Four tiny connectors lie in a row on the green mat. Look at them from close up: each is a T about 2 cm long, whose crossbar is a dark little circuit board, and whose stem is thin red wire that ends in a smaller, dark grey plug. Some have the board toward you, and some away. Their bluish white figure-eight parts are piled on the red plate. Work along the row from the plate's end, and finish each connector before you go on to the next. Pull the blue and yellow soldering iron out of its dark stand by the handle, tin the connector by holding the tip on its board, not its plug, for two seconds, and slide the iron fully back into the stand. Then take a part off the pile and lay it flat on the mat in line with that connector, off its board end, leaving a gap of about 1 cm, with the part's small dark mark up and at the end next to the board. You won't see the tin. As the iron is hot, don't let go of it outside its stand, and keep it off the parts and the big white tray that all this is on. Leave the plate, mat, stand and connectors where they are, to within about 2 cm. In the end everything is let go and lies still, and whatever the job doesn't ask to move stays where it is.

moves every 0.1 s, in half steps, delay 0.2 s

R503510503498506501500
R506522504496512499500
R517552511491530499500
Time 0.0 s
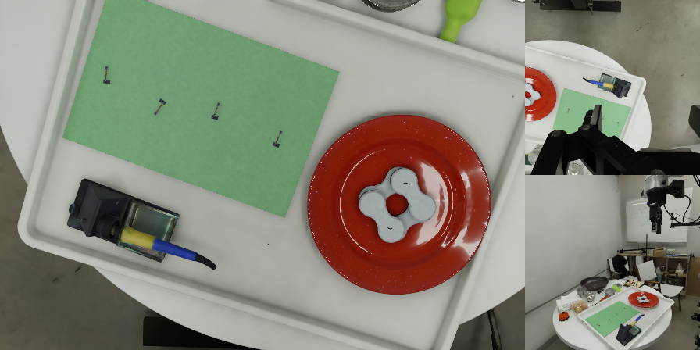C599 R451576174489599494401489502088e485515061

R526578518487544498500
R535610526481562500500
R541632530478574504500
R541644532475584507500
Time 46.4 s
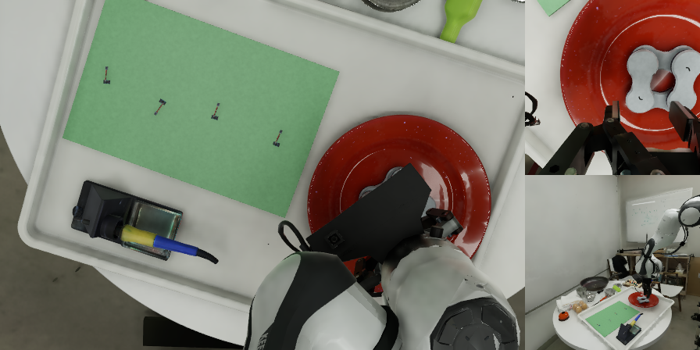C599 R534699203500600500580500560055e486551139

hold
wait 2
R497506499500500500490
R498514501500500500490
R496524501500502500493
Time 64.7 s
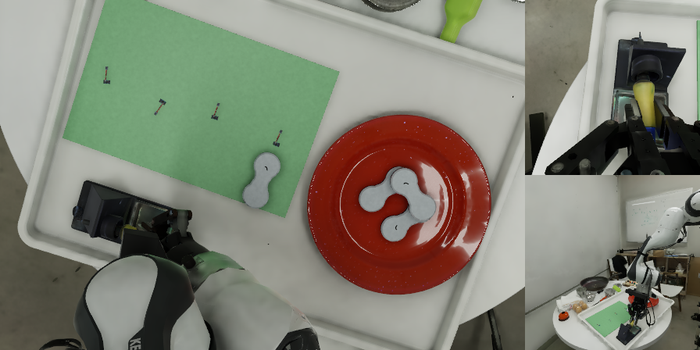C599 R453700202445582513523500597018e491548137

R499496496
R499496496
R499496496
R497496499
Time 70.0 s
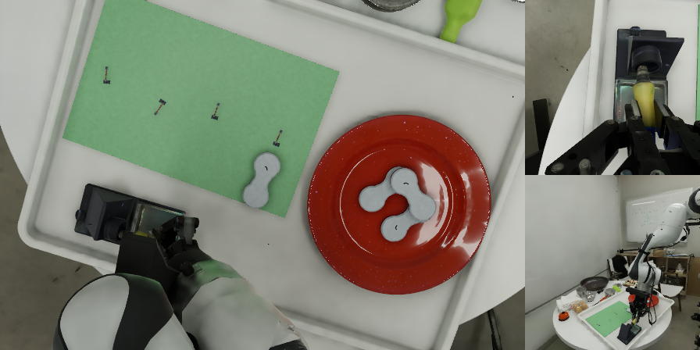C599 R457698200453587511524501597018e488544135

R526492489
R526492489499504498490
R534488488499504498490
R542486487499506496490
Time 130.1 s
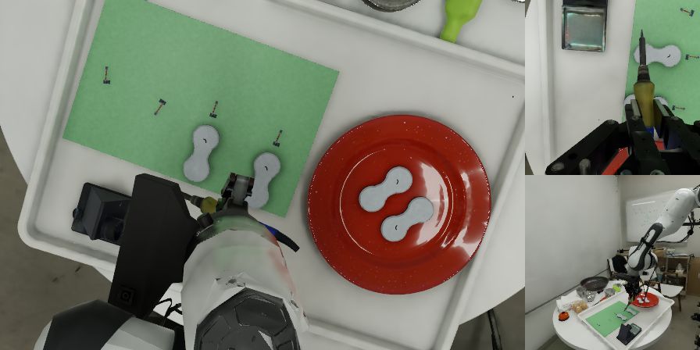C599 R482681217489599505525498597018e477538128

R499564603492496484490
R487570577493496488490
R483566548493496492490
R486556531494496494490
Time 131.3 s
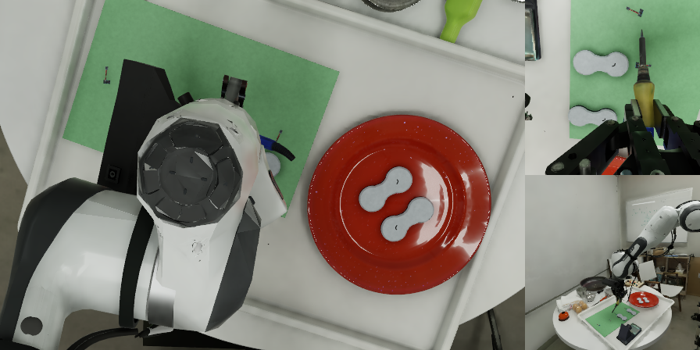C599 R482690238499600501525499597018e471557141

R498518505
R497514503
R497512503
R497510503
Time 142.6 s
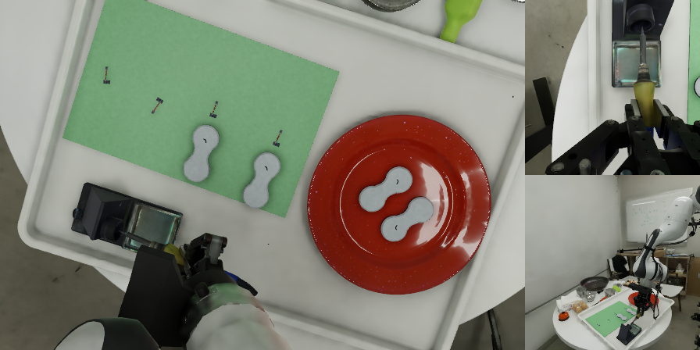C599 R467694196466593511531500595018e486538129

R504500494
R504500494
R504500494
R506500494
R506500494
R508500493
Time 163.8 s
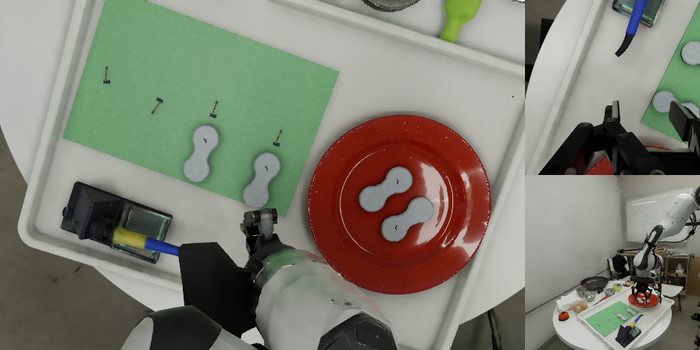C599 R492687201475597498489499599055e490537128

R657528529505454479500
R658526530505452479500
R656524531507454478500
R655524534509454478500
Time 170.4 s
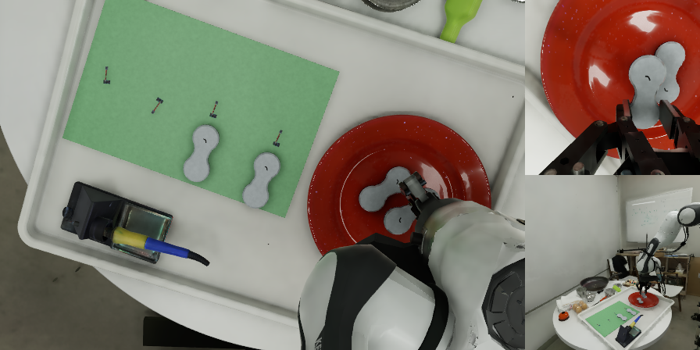C599 R542698214499600503439498579034e503553139

R368490558492482496490
R376496568494482496490
R381502577494482496490
R385504582495482498490
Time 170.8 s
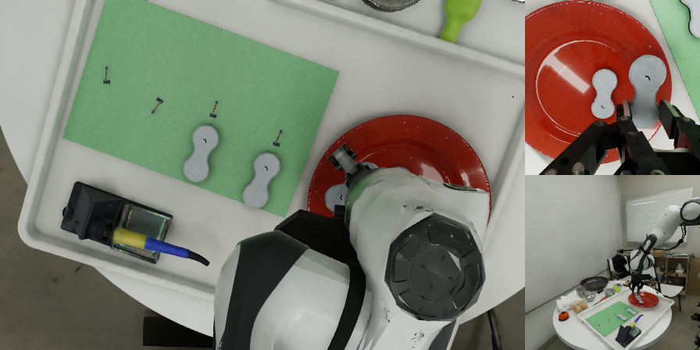C599 R518692225499600502432498574034e493551139

R386508586495484498490
R385508588494484496490
R386508590494484496490
R383508593496482495490
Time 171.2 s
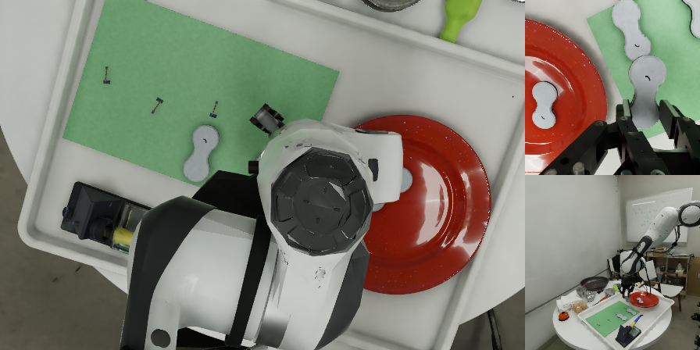C599 R501692235498600502427497568034e486555142

R383510595496482495490
R389514593496482495490
R393518592496484495490
R418540578495488493490
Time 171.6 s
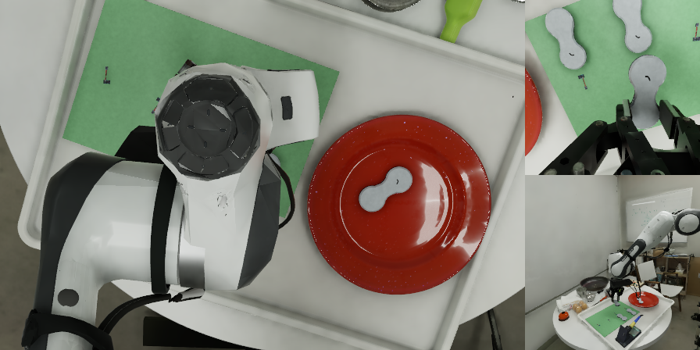C599 R481692247497600501421497562034e480564146

R440562564497490492490
R471574544497494492490
R492576531498496494490
R505556519498498494490
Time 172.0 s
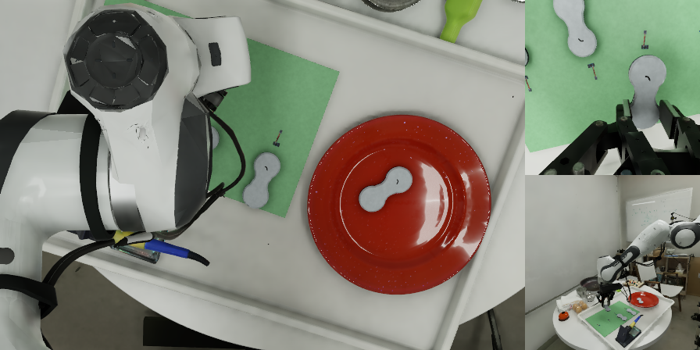C599 R467697256498600500418498557034e475577150

R508534516
R509512514
R510500509
R511496507
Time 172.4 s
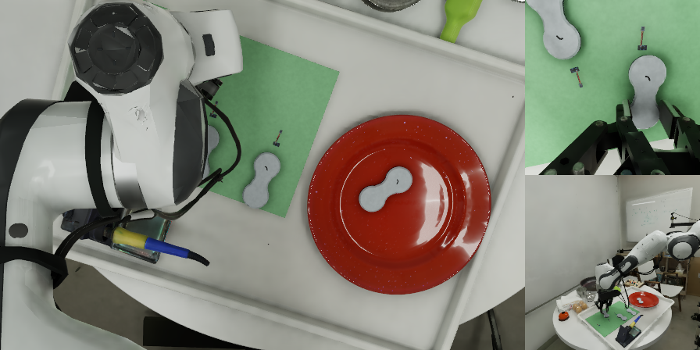C599 R465707259498600501417498556034e474588152

R510496503
R511496500
R511498500
R511498500
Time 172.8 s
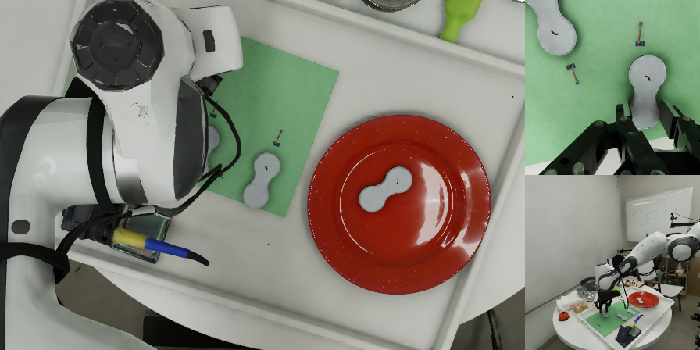C599 R465707260498600501417498556034e475590152

R509500501
R504500501
hold
hold
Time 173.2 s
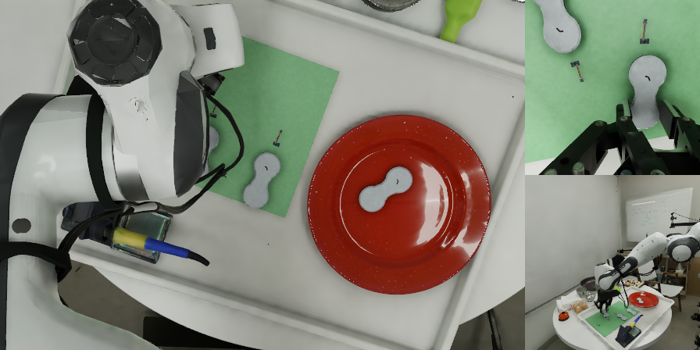C599 R467707260500600500417500556034e475591152

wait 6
R500504500500498500490
R501510502500494500490
R501512502
R501512502
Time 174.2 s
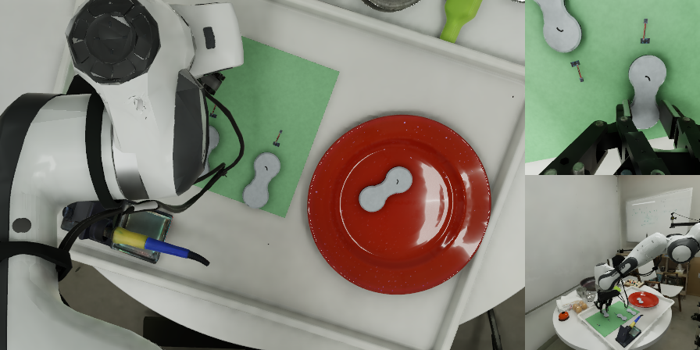C599 R467707259500600500417500556034e475592152

R501510502
R499506503
R499504503
R499504503
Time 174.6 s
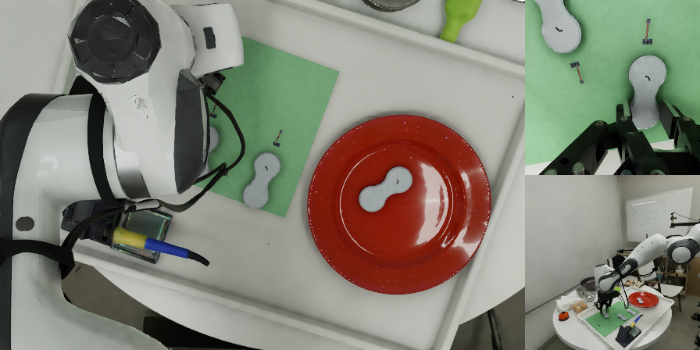C599 R467709259501600499417501555034e475593152

R499504503
R501504502
hold
hold
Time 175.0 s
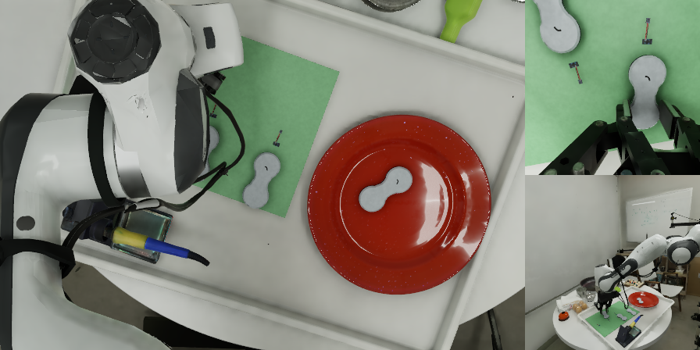C599 R466709260501600499417501555034e475594152

hold
R501502502501496502514
R500502500501496502510
R500502500500498500510
hold
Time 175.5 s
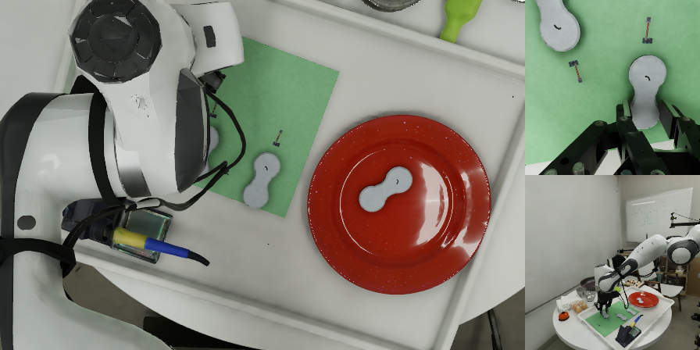C599 R467710260500600500416500554040e475594152

hold
R496498501
R496498501
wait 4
R500488500
R500478500
R502448499
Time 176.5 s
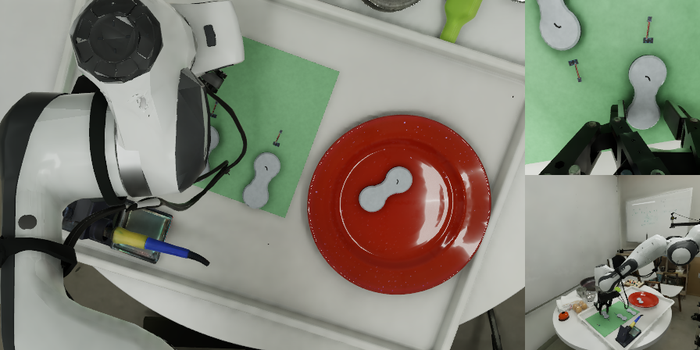C599 R466710260500600500415500553045e475594152

R502420495
R500388470499514504500
R501368442499524509500
R496390400496544518500
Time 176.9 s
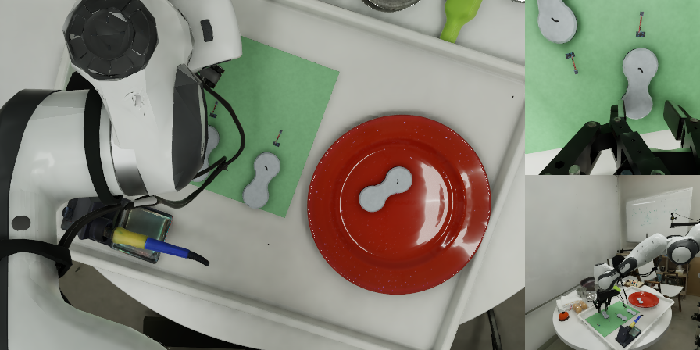C599 R466705262500600502415499553045e475591152

R493416369497556527500
R490448342494564532500
R491468327491568535500
R493476322488568538500
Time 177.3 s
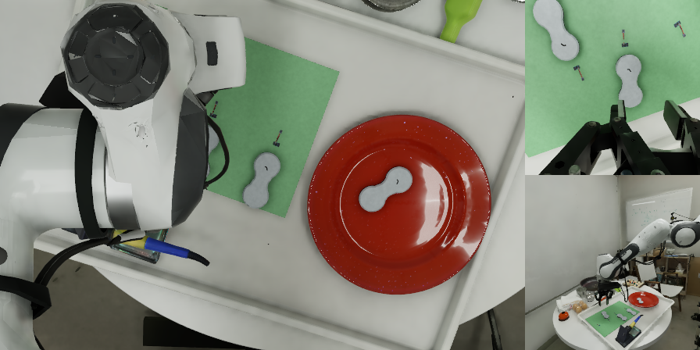C599 R464691257491600503427491567045e476573149

R495472326487568541500
R496468329484568540500
R497464333483568540500
R499462337479566537500
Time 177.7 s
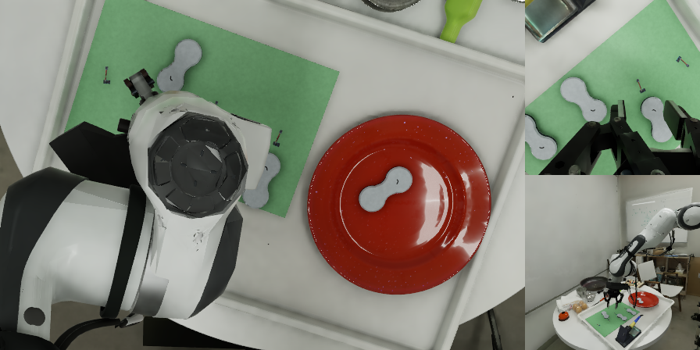C599 R462691238472596504454483587045e481557143

R499464339479566537500
R500466347478562533500
R502470353477560530500
R496486372480552520500
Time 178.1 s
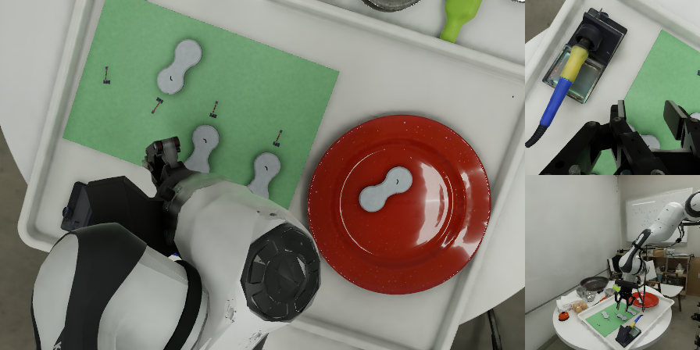C599 R459688220453588506489487599045e489547136

R490502389482544515500
R484516419488530507500
R482526443492518501500
R488522462495510498500
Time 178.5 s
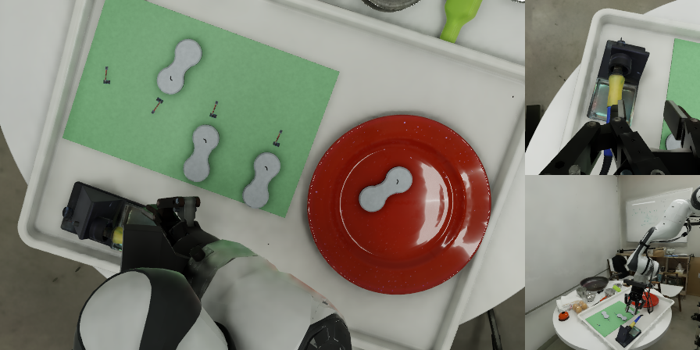C599 R456688206443581511515498599045e494542132

R497520474497508497500
R505516479499506496500
R510514481499506496500
R511510483501504496500
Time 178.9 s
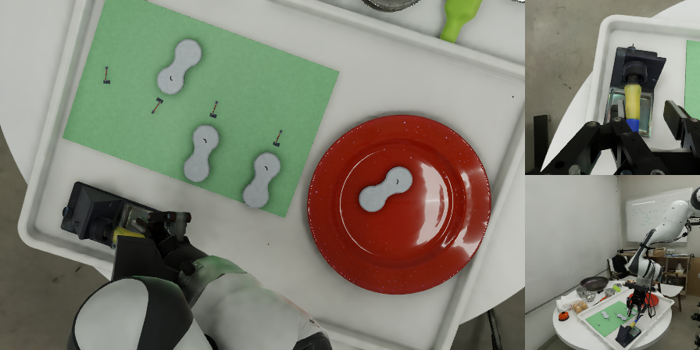C599 R452690202442581511519501598045e494542132

R511510483501504496500
R510508486501504496500
R510510486501504496500
R510510486498504494500
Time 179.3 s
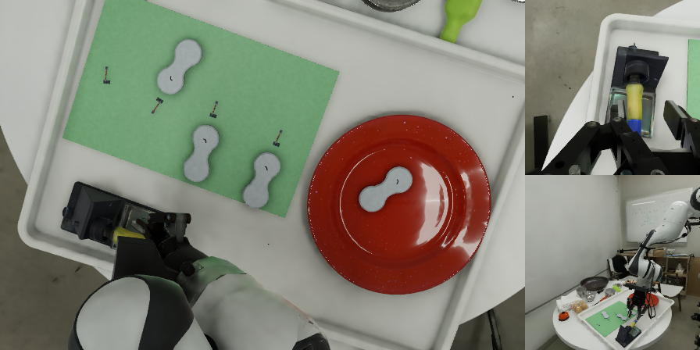C599 R452691202442581511520501598045e494543133

R510510486499504496500
R510508486499504496500
R510508488499504496500
R510508488501504496500
R510506488501504496500
R508506487
R507504485
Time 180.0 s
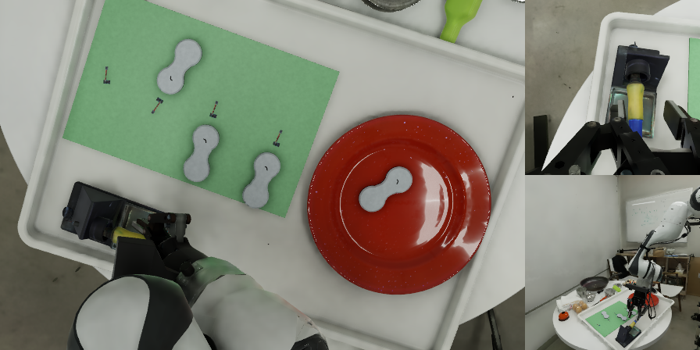C599 R452692202442581512520500598045e494543133

R506500487
R505498492
R503496497
R502494499
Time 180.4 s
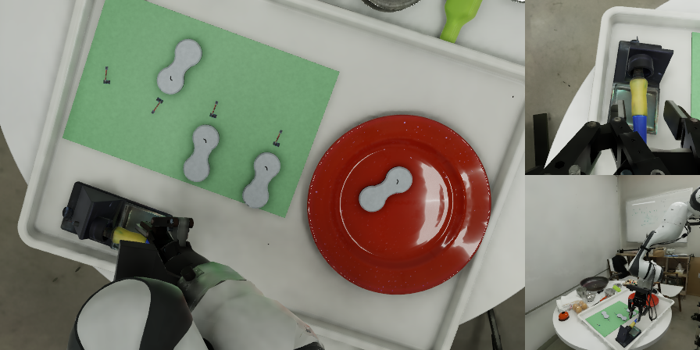C599 R453693200444582512521500598045e494543133

R500494500
R500494500
R500494500
R500494500
R499494498
R499496498
hold
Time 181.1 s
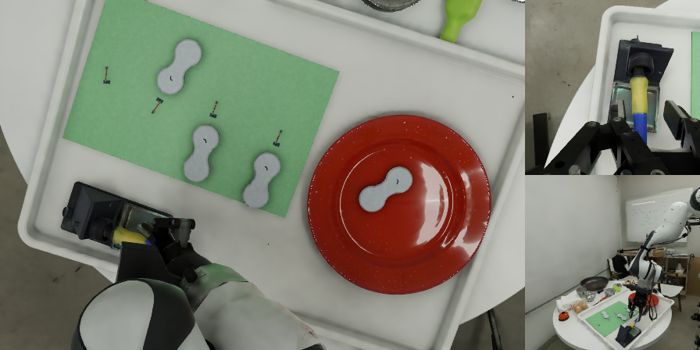C599 R453693200444582512521500598045e494543133

hold
hold
hold
R494508500498502501517
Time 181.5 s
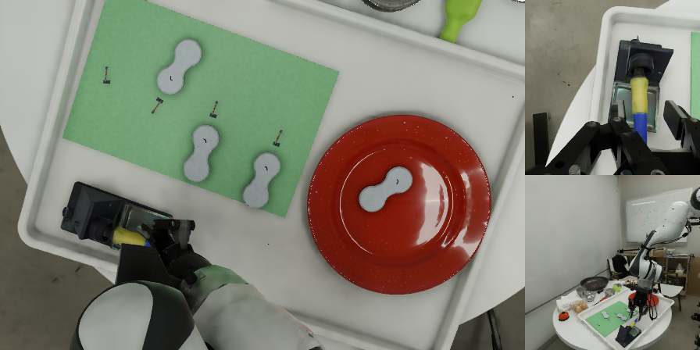C599 R453692200444582513521500598045e494542133

R490516502498502501517
R484524502497502499514
R482532504499502498505
R481538505
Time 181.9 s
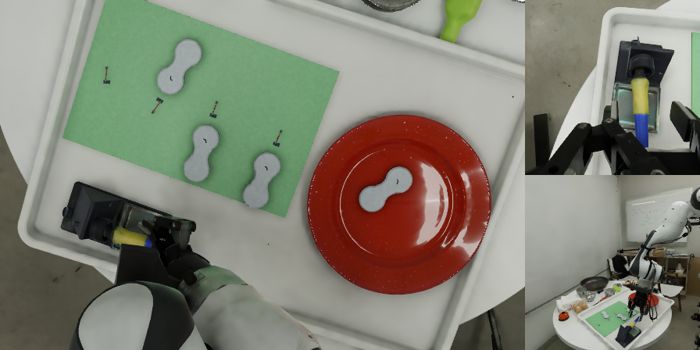C599 R453692200443581513522500598059e494542133

R482540509
R487534511
R488534515
R488534519
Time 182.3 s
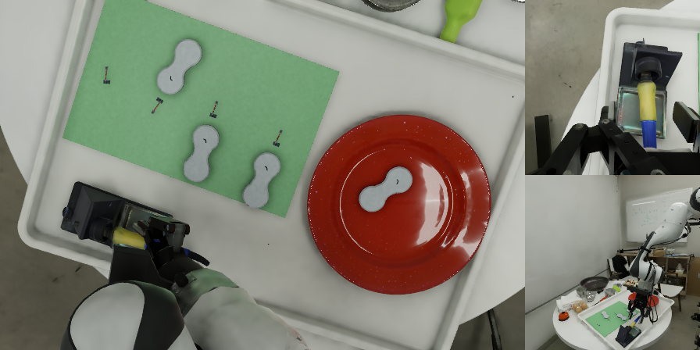C599 R451694198444582512523501597062e493544134

R488532521
R490530520
R490528520
R492526520
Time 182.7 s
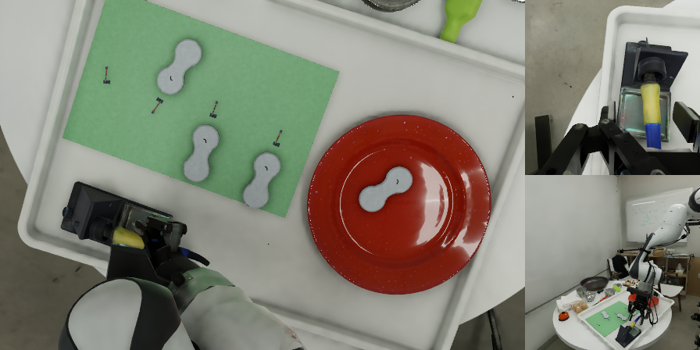C599 R450696198444582512523501597062e493545135

R492524520
R492524520
R492524520
R494524519
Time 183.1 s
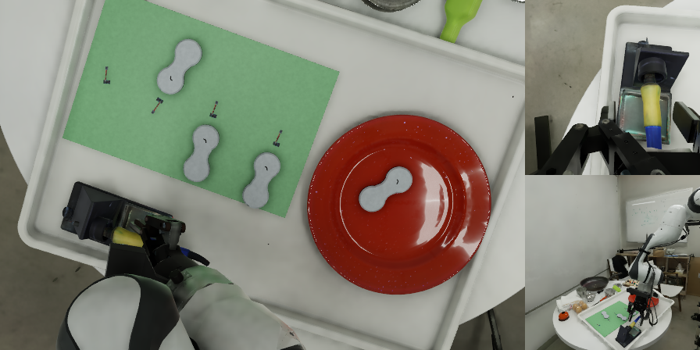C599 R449697198444582512523501597062e493546135

R495522515
R496518512
R498516511
R498512511
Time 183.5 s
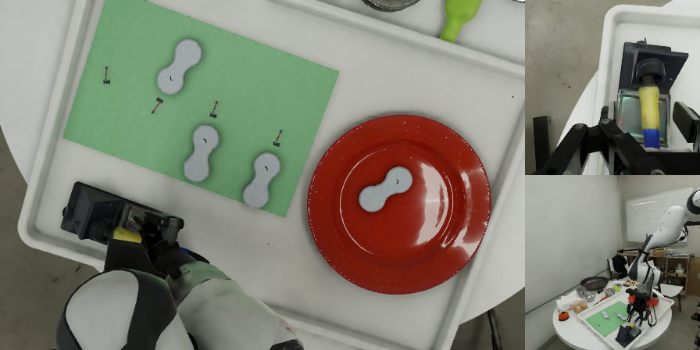C599 R449698199444582513523501597062e493547136

R498508507
R501504504
R503502501
hold
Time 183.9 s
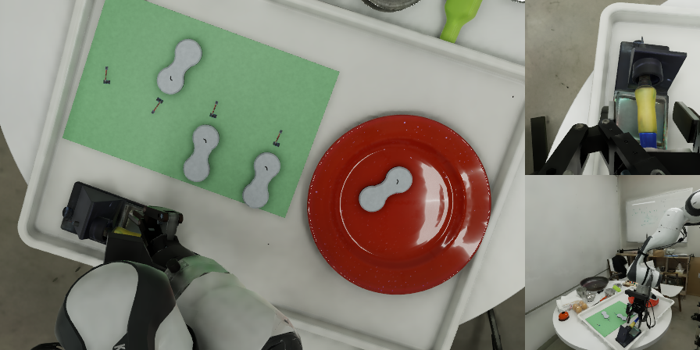C599 R448700201444582513523500597062e493549137

hold
hold
R503498497
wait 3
R499498496
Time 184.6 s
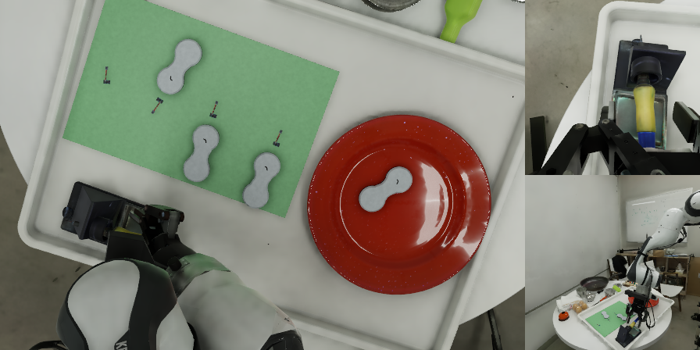C599 R448700201444582513523500597062e493549138

R499496496
R499496498
R499496498
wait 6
R503496497498500501460
R507496495498500501460
R508498493498500501460
R508498493499500503460
R504498492499500503461
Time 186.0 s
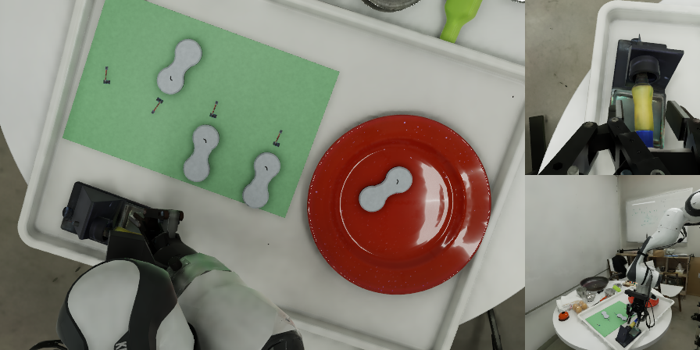C599 R449700201445582513523500597044e493549138

R502496493499500503470
R500496494499498503480
R500496494499498503482
R500496494499498503482
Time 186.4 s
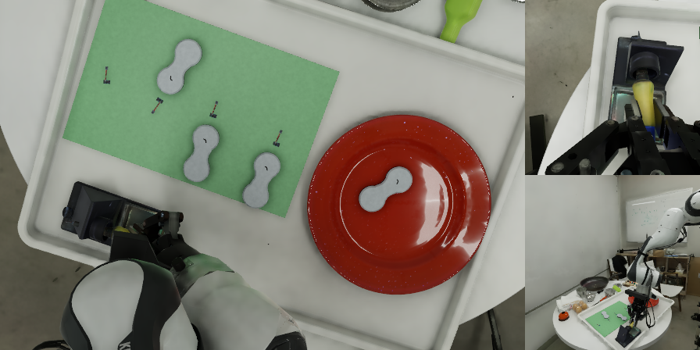C599 R450700201445582513523500597018e493549138

R500496494499498503482
R501496496
R499496498
hold
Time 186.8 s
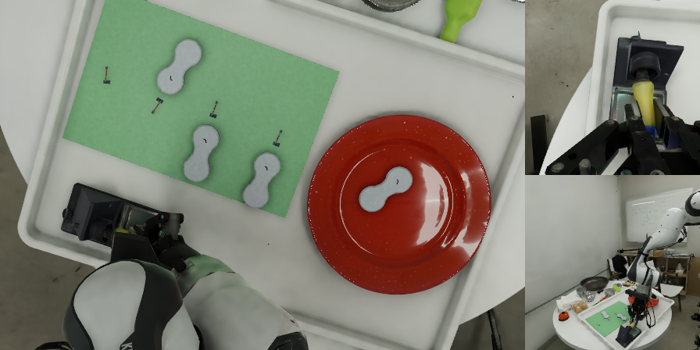C599 R450700200444582513523500597018e493548137

hold
hold
hold
hold
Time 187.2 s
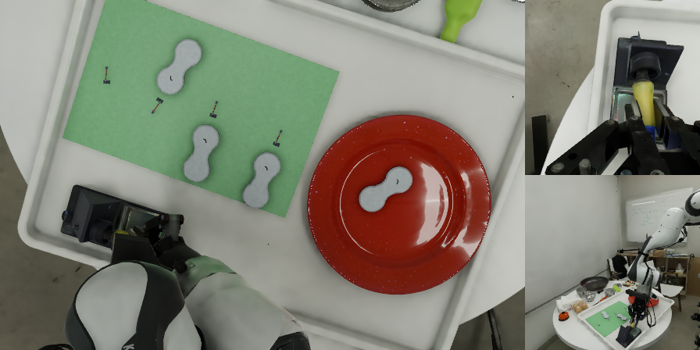C599 R450700200444582512522501597018e493548137

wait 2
R504500499
R508500497
R511500496499502498490
R513498495
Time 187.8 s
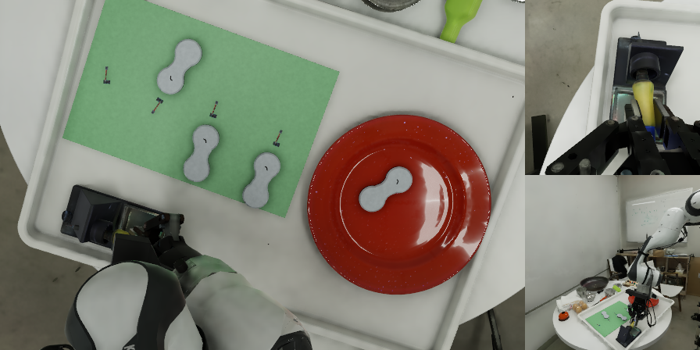C599 R450699200444582512522501598018e493548137

R509498497498502494490
R508496497497502492490
R506496498498502490490
R506498498498502488490
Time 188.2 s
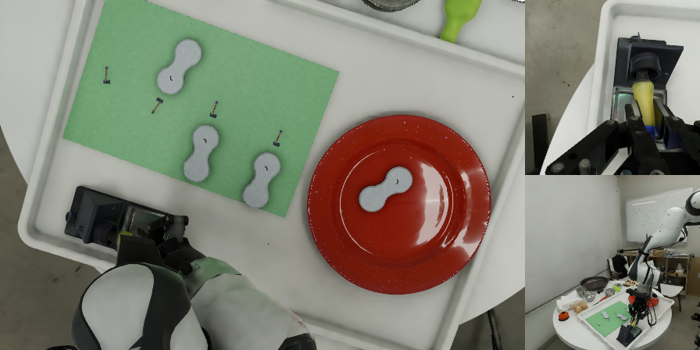C599 R451699200444582512522501597018e494548137

R506498498497502486490
R504500501497502486490
R504500501497502486490
R506502500497502486490
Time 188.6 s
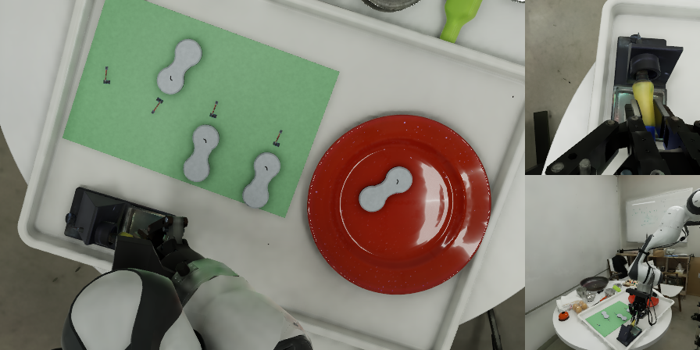C599 R452698200446583511522501598018e493547136

R506502500498502488490
R507502502498502490490
R508502504501502491490
R508502504502504493490
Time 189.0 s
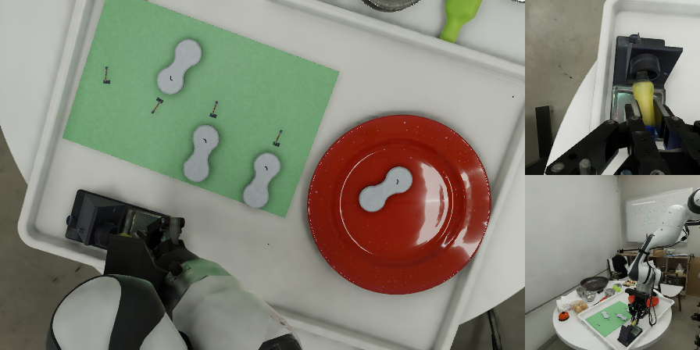C599 R452698199449585510522502598018e491546136

R505502502500502494490
hold
hold
hold
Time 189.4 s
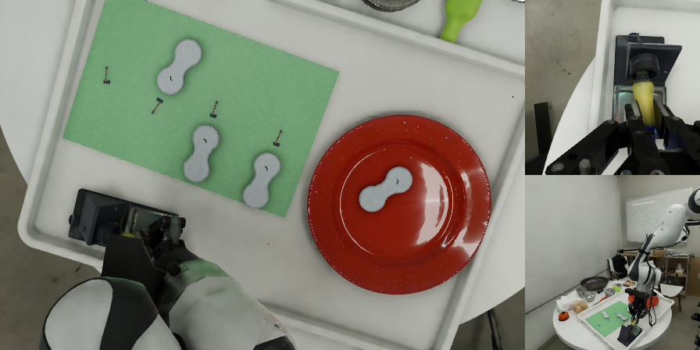C599 R452698199451587511523501597018e490545135

hold
hold
R502502499
R504502499
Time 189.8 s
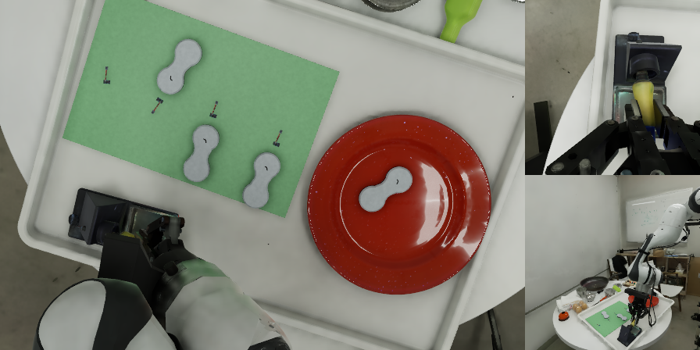C599 R452698200452587511523501597018e489545135

R506504498
R506504498
R506502498
R505502496
R507502495
R507502495500502500490
R509502495
R511502494
R514502493
R520500491
R524498489500504500490
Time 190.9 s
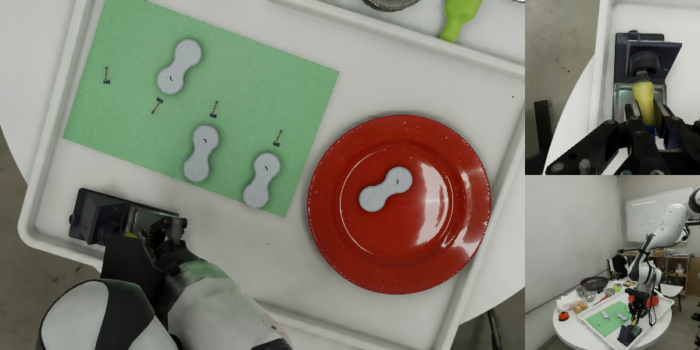C599 R453698199452587511523501597018e489545135

R528496488
R528494488499504498490
R528492488
R526492489
